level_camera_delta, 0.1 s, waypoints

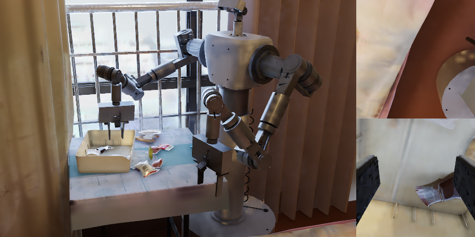R -298 742 1786, -8 99 15, -95 -3 -30, 54. L 112 724 1272, -3 100 0, -57 -2 82, 94. Camera 860, 0 34 94, 100 0 0

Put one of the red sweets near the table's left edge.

R563499459489523502501 L500500500500500500500
